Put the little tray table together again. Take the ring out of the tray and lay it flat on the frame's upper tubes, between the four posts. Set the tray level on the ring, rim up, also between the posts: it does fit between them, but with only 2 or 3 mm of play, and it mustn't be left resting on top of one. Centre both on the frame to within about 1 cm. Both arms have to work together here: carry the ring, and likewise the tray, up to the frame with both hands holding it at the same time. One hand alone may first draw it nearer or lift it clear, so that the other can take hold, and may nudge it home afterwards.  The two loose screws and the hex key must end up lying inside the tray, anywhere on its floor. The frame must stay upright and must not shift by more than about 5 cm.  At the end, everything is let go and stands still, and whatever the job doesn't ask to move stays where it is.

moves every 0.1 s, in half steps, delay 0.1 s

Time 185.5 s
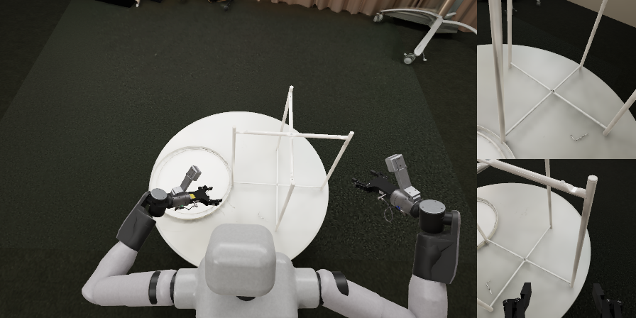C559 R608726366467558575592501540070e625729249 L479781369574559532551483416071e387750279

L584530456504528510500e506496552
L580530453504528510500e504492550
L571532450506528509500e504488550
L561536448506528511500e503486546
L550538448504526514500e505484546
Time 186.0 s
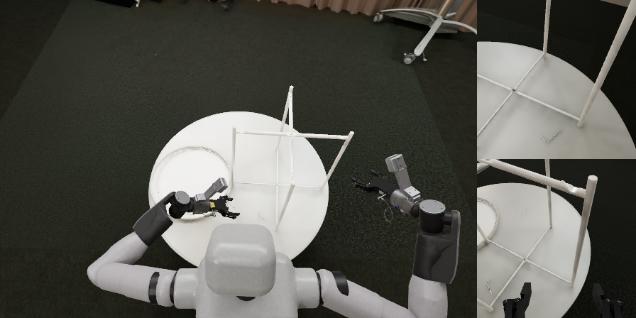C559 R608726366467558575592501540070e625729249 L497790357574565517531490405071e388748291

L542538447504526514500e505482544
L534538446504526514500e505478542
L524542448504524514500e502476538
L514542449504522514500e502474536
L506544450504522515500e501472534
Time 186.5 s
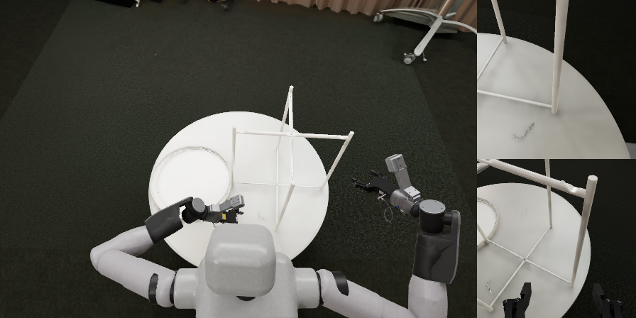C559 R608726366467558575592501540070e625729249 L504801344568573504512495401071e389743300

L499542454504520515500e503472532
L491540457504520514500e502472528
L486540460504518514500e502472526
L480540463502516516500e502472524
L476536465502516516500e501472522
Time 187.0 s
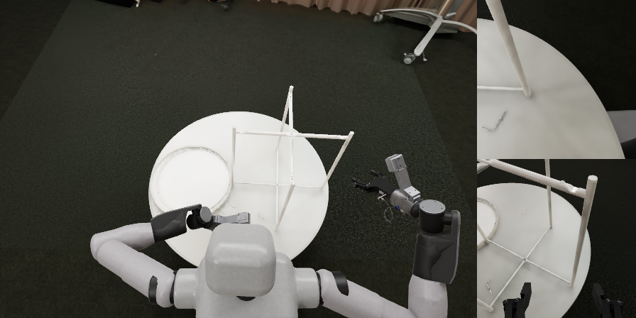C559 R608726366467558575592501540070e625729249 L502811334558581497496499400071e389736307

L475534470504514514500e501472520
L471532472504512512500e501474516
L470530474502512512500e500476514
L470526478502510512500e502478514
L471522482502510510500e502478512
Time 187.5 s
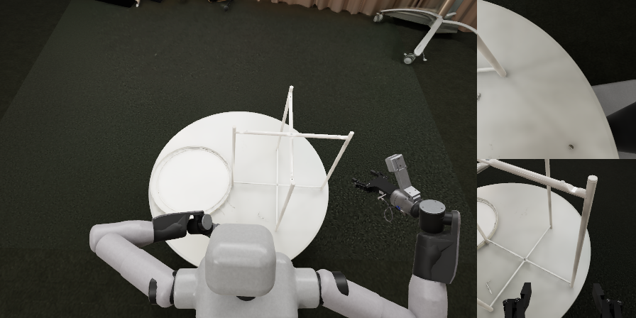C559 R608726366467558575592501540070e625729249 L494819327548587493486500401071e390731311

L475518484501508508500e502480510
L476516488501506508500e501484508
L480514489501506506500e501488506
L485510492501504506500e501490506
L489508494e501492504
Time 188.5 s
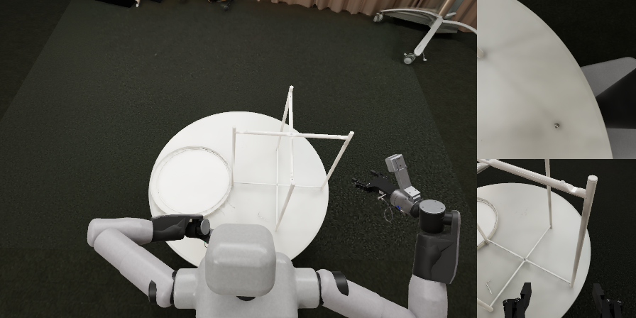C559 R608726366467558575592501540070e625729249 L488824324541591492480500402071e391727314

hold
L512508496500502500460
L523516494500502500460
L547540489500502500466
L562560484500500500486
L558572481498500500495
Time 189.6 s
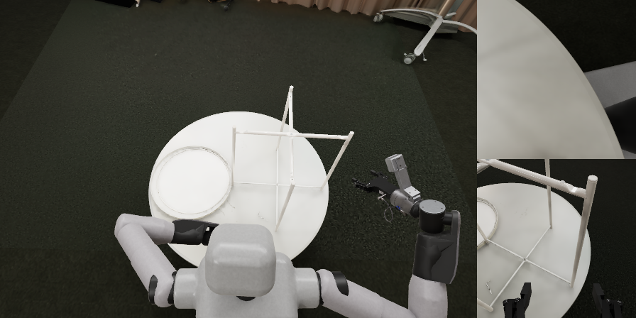C559 R608726366467558575592501540070e625729249 L502843321541591491480500402026e404741322

L500506498
L500504498
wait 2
L500504498
L500506498
L500506498
hold
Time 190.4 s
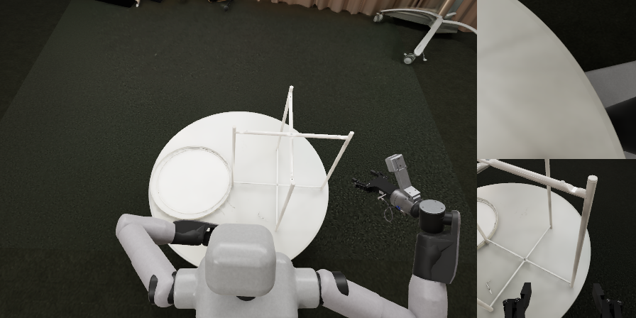C559 R608726366467558575592501540070e625729249 L502844320542590491480500402026e405742322

L498504500
L496502501
L496502501
L496504501
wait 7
L498504500
L498508500
L496508501
L494506501
L494506501
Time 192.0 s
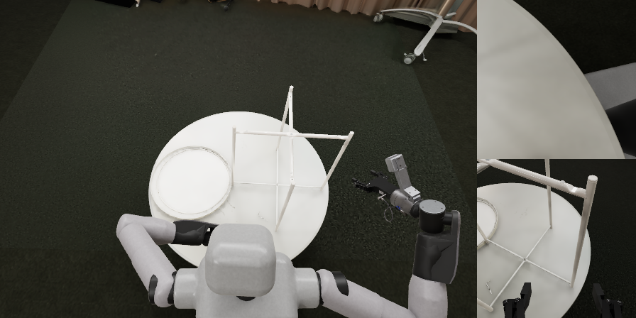C559 R608726366467558575592501540070e625729249 L503844320542590491479500402025e405743322

L494506501
L494506501
L494506501
L494506501
L494506501
L494506501
L494506501
L494506501
L494506501
L494506501
L494506501500500502475
L494504501500500502475
L494504503500500502485
L496500503500500500492
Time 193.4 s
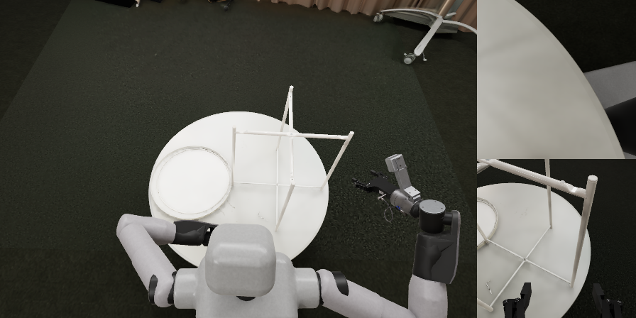C559 R608726366467558575592501540070e625729249 L502845320542590491479500402009e405743322

L498500502500500500492
L498500502500500500492
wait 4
L496486503
L496470503
L492436513500496500492
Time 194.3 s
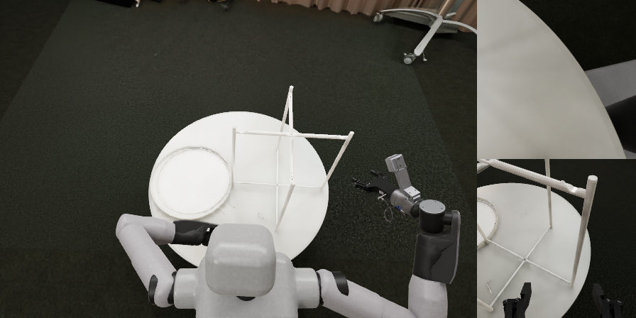C559 R608726366467558575592501540070e625729249 L501843320541591491480499402009e403740322

L490408526500494498492
L468418564502488498492
L448442591502482498492
L432470608502476498492
L431486612502476498492
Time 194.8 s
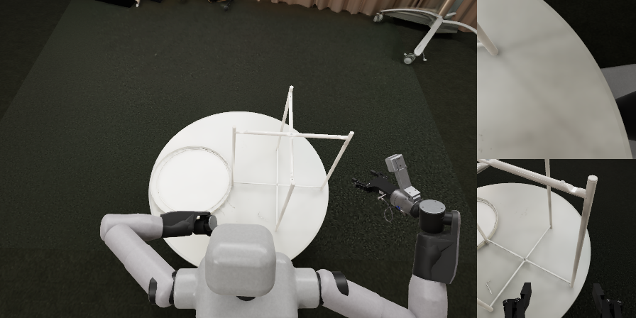C559 R608726366467558575592501540070e625729249 L490829335542591495492498400009e395731318

L427496613502474498492
L427494613502474498492
L426494611502472500492
L429492612502472500492
L428488609502474498492
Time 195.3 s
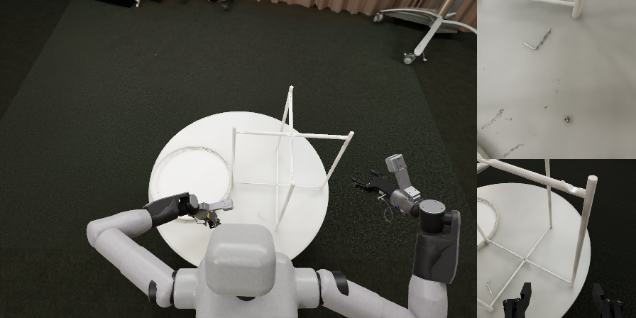C559 R608726366467558575592501540070e625729249 L472829361542591504515497401009e391727314

L424488611504474497492
L424496609504474499492
L425504605504474501492
L448538581504480499492
L465572558502486500492
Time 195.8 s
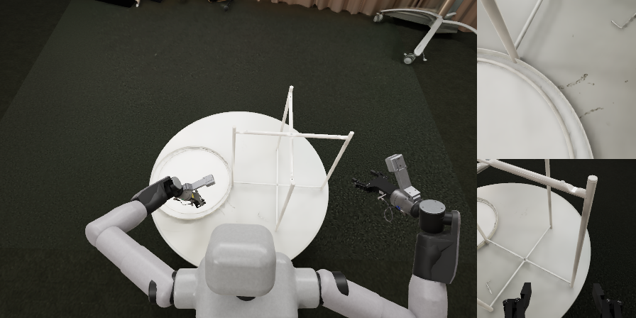C559 R608726366467558575592501540070e625729249 L452831387540590516537500407009e392728316

L486574525500494500492
L497556509
L506532499
L506518499
L508504501
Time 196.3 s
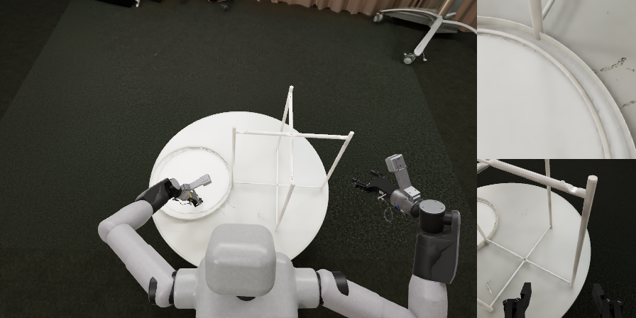C559 R608726366467558575592501540070e625729249 L450844390539591517539500408009e397734319

L508500501
L508500499
L508498499
L508498499
L508500499
L506500499
L504500497
L502500498
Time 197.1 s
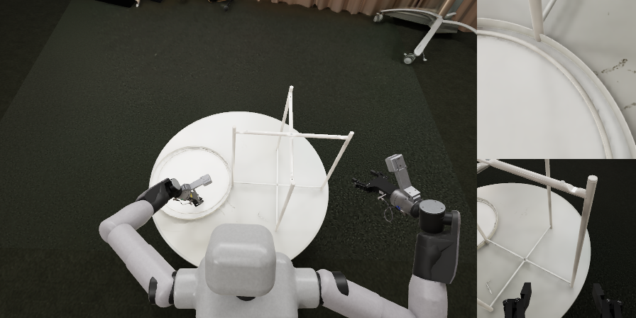C559 R608726366467558575592501540070e625729249 L450844390539590517539500408009e398734320

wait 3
L500498500500500500518
L500496500500500500518
L502480500500500500514
L502468498
L524438498502510498500
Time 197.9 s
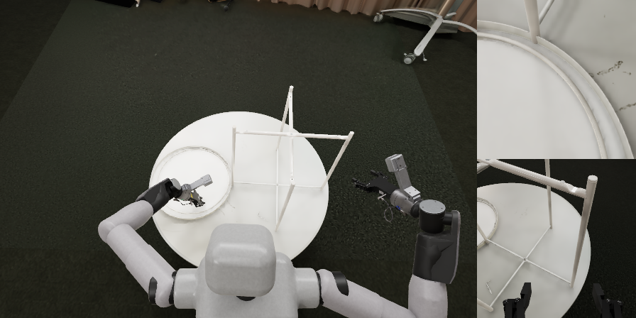C559 R608726366467558575592501540070e625729249 L451842389539591516539499408024e397733320

L544416495501518496500
L575428488503528493500
L593450485505534491500
L604476478502538489500
L604490478501538492500
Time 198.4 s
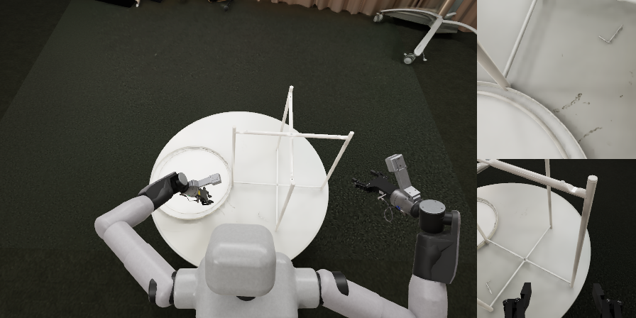C559 R608726366467558575592501540070e625729249 L470829384548588506515499401024e399729322

L603498476501538494500
L604496478501538492500
L606494477501538492500
L608496477501538492500
L605494475501536492500
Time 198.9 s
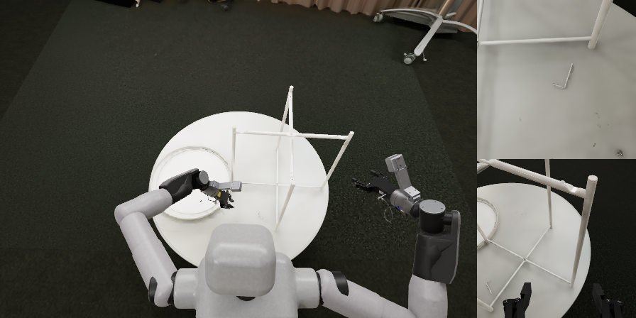C559 R608726366467558575592501540070e625729249 L496828377553584488481499402024e411731332

L598494479501532494500
L569494485501524496500
L547494491501516496500
L518498501
L507498503
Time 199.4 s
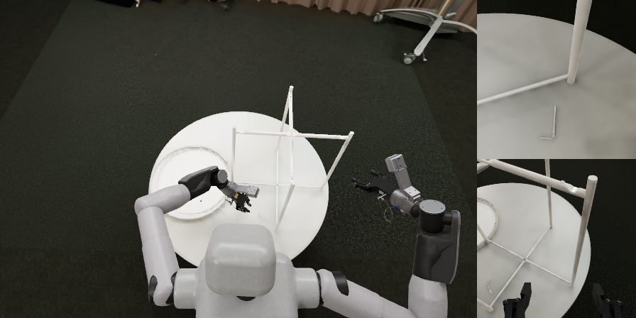C559 R608726366467558575592501540070e625729249 L512827372553582478463500407024e423734337

L501498504
L501498504
L499498504
L501498504
L501498504
L501498504
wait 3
L512504496
L525510492
L553528479
L574546470
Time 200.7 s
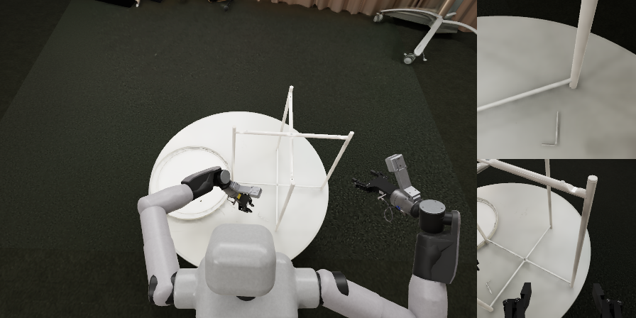C559 R608726366467558575592501540070e625729249 L516829372553582480463501407024e428736338

L570562467
L554572473
L526562484
L511546490
L501528496
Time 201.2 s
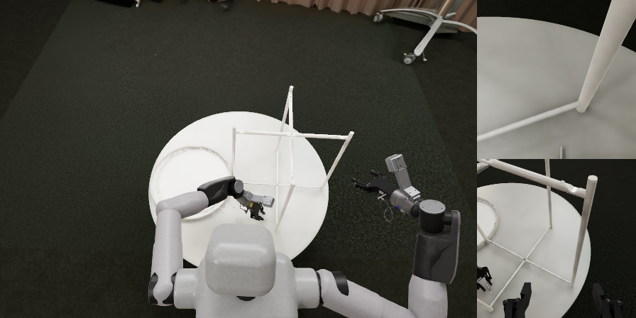C559 R608726366467558575592501540070e625729249 L528842367554582479462501407024e438744338

L499518496
L499508496
L498504498
L498504498
L498504498
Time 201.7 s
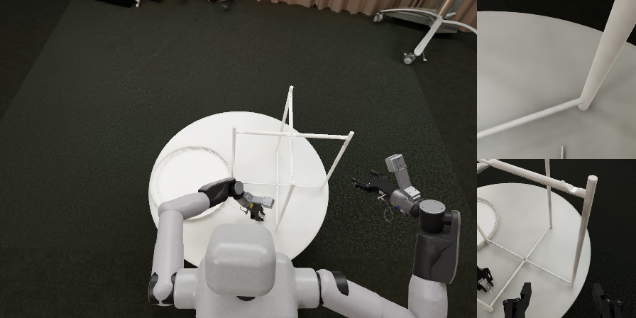C559 R608726366467558575592501540070e625729249 L528844367554582479463501407024e440745337

L498504498
L499504496
L499504496
L500502498
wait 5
L498506498498500502475
L498508498498500502475
L498506502500500500485
hold
hold
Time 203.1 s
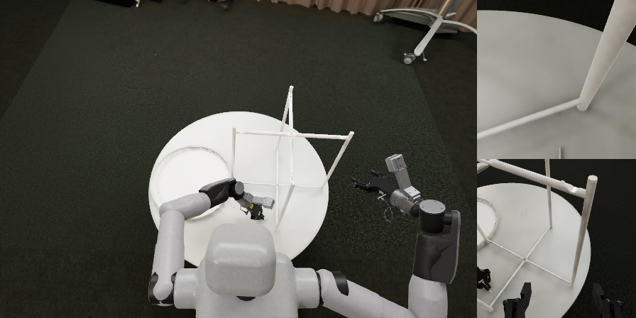C559 R608726366467558575592501540070e625729249 L529845366554581478462500407004e441746337

hold
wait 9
L496488503
L496476503
L485444506500496500497
L476414514502494500497
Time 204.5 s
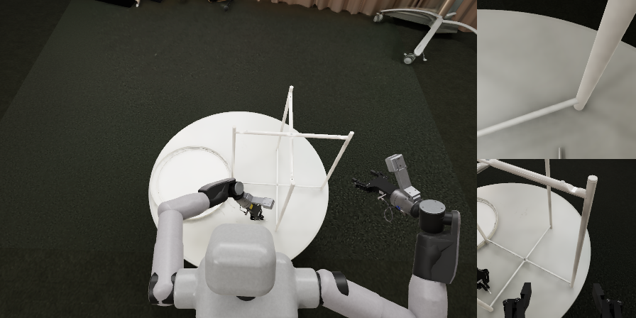C559 R608726366467558575592501540070e625729249 L527842365552582478463498407004e436743337

L440414530502486498497
L411428536501482496497
L383460543500476498497
L379480543500474498497
L377490540500472498497
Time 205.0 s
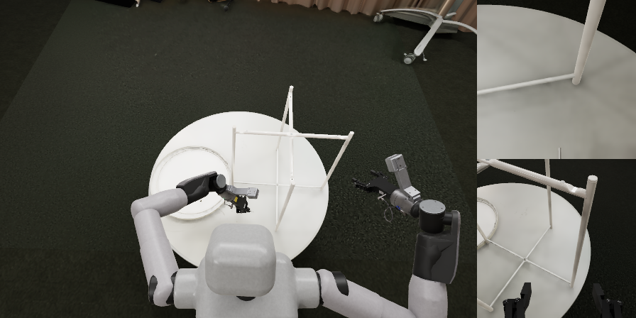C559 R608726366467558575592501540070e625729249 L504830372556582486479498402004e416734333

L376490538500472498497
L376490536502470498497
L374490534502468498497
L373490530502468500497
L373490530502468500497
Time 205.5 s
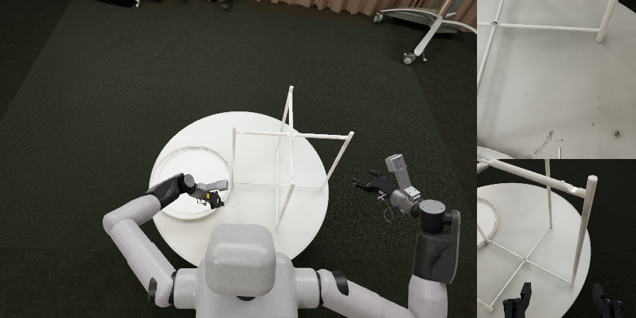C559 R608726366467558575592501540070e625729249 L472829380558582501505497400004e398731321

L375488530502470500497
L373488530504470499497
L373496530504470499497
L373506528504470501497
L397542524502476502497
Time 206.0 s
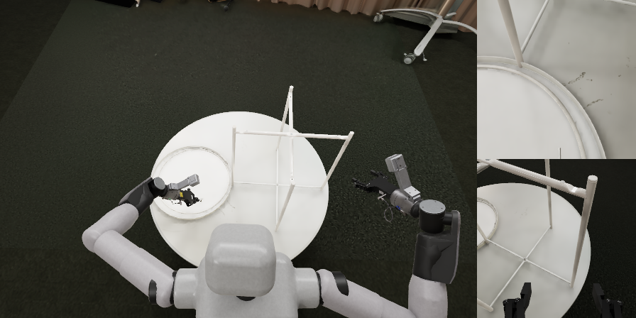C559 R608726366467558575592501540070e625729249 L441829386555582516530499405004e390729312

L420570521502480500497
L461570510500490500497
L484556502
L501530504
L501516504
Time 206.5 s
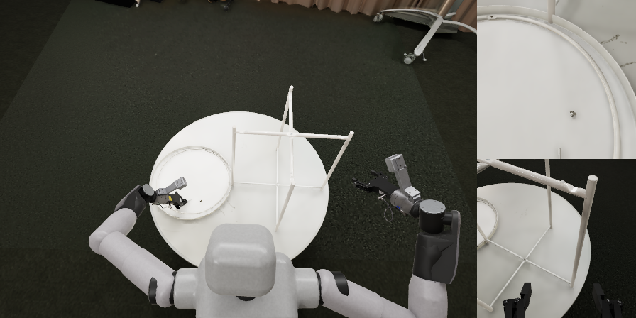C559 R608726366467558575592501540070e625729249 L431844387553582521538499407004e392735312

L501502508
L501500506
hold
hold
hold
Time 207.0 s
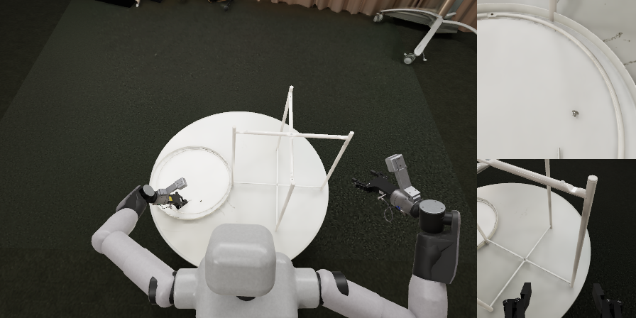C559 R608726366467558575592501540070e625729249 L431844388553582522538500408004e393736313

L500496500500500500523
L500494500500500500523
L502482500500500500518
L506474497500500500505
L515450494500500502500
L524428496
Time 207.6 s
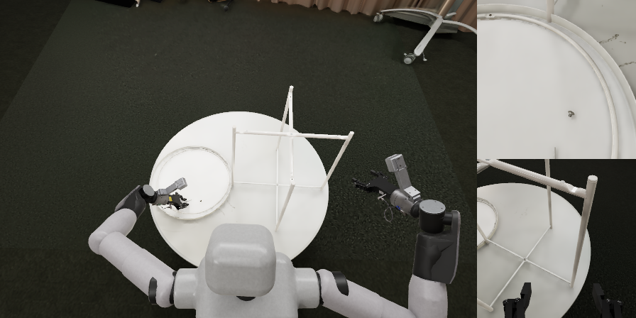C559 R608726366467558575592501540070e625729249 L431840386552583521539499408025e390733311

L548426484501500504500
L561438476499500506500
L591456459497500509500
L604470451498500512500
L617478435496504513500
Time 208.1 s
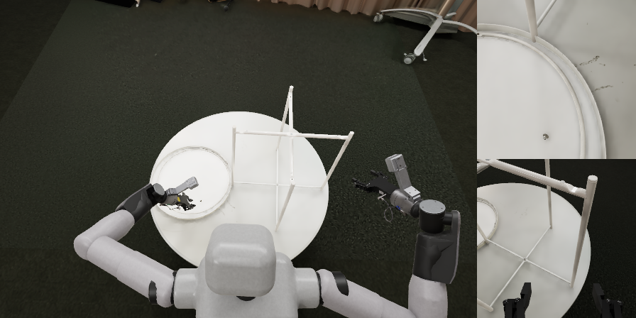C559 R608726366467558575592501540070e625729249 L447830378543588520541500409025e386726307

L621482430494504513500
L619478422492508515500
L617472419494512515500
L605468421494514515500
L595468422494514513500
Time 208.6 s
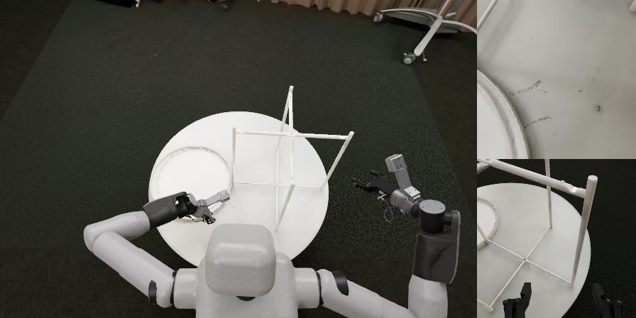C559 R608726366467558575592501540070e625729249 L472827358528595511537500407025e390728312

L569472447497512509500
L545478467499508504500
L519488491
L512492500e504490510
L505494503e501488506
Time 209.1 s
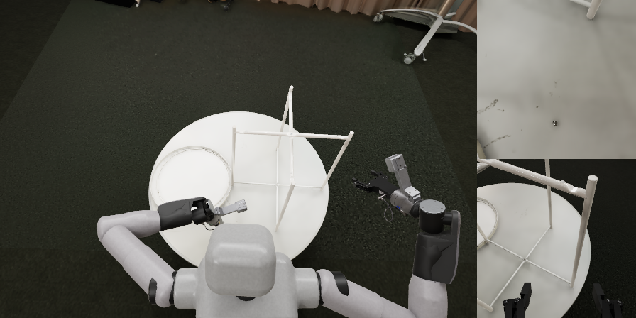C559 R608726366467558575592501540070e625729249 L481824349524597507532499405025e395731318

L503492508
L503494508
L503494506
L503494504
L503496504
hold
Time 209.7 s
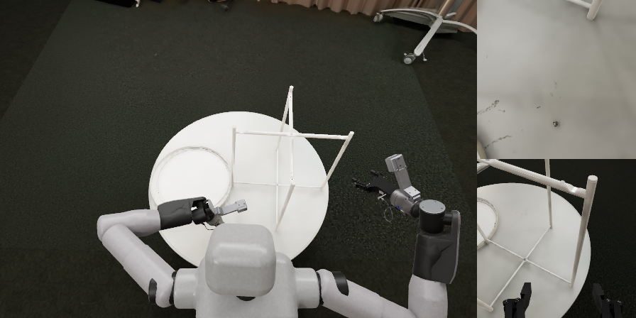C559 R608726366467558575592501540070e625729249 L481823349524597508532500405025e395730319

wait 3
L509510503
L519520505
L536550511
L549574513
L542584508e557534538
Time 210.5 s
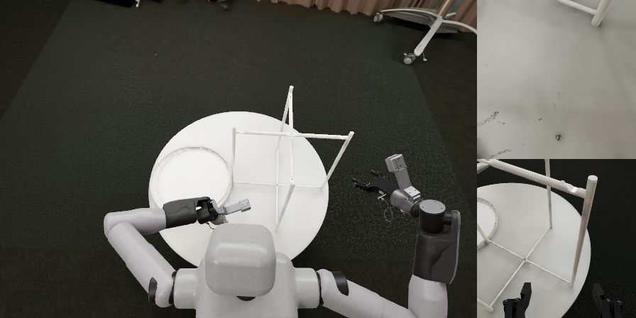C559 R608726366467558575592501540070e625729249 L488831353525596509532500405025e400734322

L529586502e551530528
L510566500
L504546499
L499528496
L497518494
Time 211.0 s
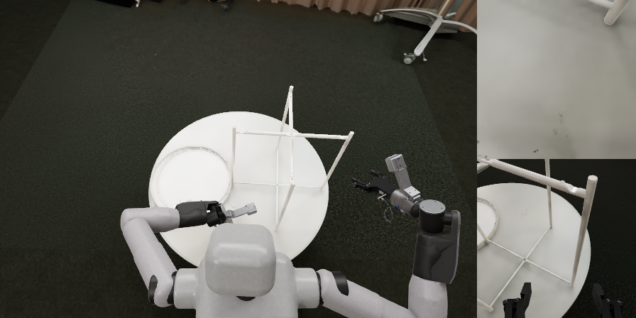C559 R608726366467558575592501540070e625729249 L492844354525597508532500405025e409740327

L497508494
L499506496
L497506494
L497506494
L497506494
L497506494
L497504494
L497504494
L497504494
L497506496
L497504496
L497504496
L497504496
L497506496500500500475
L497506496500500500475
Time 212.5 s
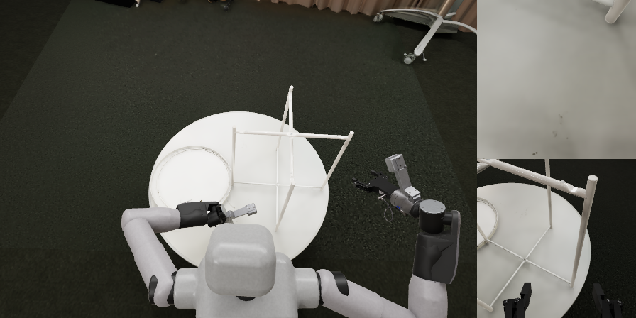C559 R608726366467558575592501540070e625729249 L493845353525596508532500405015e409740327

L496504499500500500485
L498500500500500500492
L498500500500500500492
L498500500500500500492
L498486500
L498472500
L490438512
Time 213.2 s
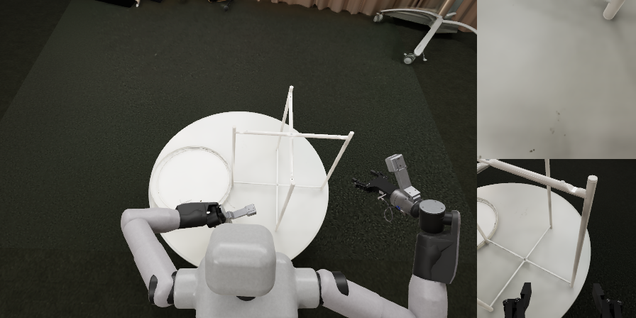C559 R608726366467558575592501540070e625729249 L491844352524597507531499405008e407738326

L479412523
L447426549502498498492
L419454565502496498492
L395484579502492502492
L393498578502492502492
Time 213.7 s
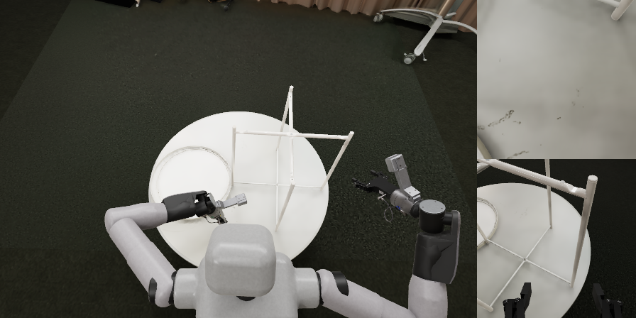C559 R608726366467558575592501540070e625729249 L477831362525597507533498406008e399728323

L392498576502492500492
L390492574502492500492
L390492576502492502492
L392496574502494502492
L416532558504494501492
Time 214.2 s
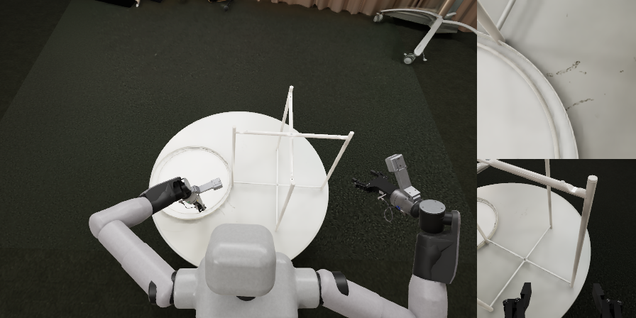C559 R608726366467558575592501540070e625729249 L450831379525596508537498407009e395723320

L438568544502494502492
L472572515
L490556504
L502530500
L504516499
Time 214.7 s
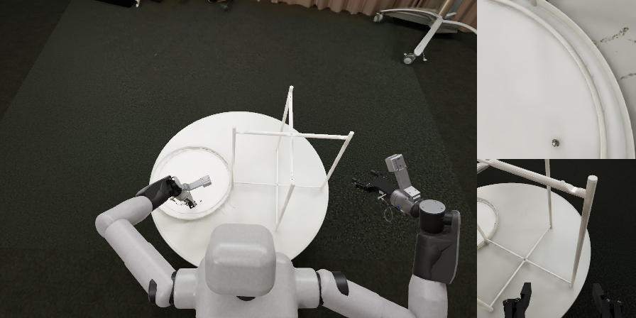C559 R608726366467558575592501540070e625729249 L442844385524597510540499408009e397727322

L505506503
L507502503
L504502499
L504500497
L506500497
L506502499
L504502499
L504500497
L504500497
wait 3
L502498498500500500518
L502496498500500500518
